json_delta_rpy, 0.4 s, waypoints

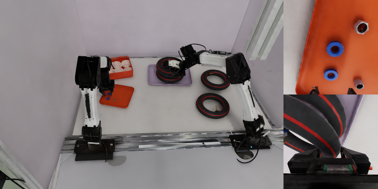R 472 -52 93, 32 58 -75, -94 6 -35, 43. L 343 358 43, -2 0 -100, 5 -100 0, 32. Camera -560 187 939, 71 -3 -71, -4 -100 0

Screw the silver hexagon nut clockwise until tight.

{"right": {"position": {"x": 1.2, "y": -2.4, "z": -0.4}, "rotation": {"roll": 0.1, "pitch": -0.1, "yaw": 0.2}, "grip": 0.36}, "left": {"rotation": {"roll": -0.1, "pitch": 0.1, "yaw": 0.1}, "grip": 0.36}}
